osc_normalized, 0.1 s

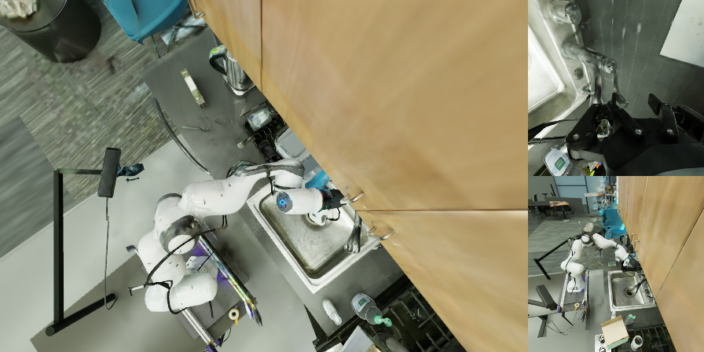R 717 -201 395, 69 -54 -48, 55 -5 84, 64. Camera 414 11 1367, 10 10 -99, 73 -69 1

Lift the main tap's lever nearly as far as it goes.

[0.022, -0.001, 0.023, -0.005, -0.013, 0.001, -0.42]
